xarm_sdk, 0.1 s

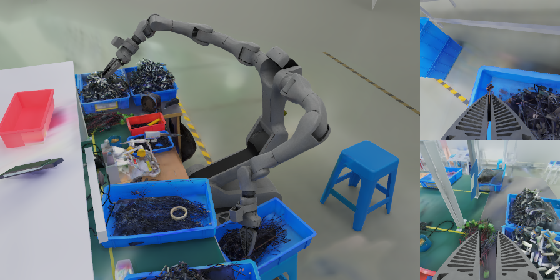R 778 -483 261, 76 13 -64, 17 -99 0, 34. L 384 574 -165, 18 48 -86, 42 -83 -37, 2. Camera 886 1480 1111, -28 -77 -56, -94 34 0
right.set_servo_cartesian([777.8, -482.8, 260.7, 179.9, -50.5, 9.9])
right.set_gripper_position(239)
left.set_servo_cartesian([384.0, 574.4, -164.7, -156.6, -20.4, 18.6])
left.set_gripper_position(13)

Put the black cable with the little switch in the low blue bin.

right.set_servo_cartesian([777.8, -482.6, 260.7, 179.9, -50.4, 9.8])
right.set_gripper_position(237)
left.set_servo_cartesian([383.1, 576.3, -181.4, -155.6, -22.2, 18.3])
left.set_gripper_position(0)
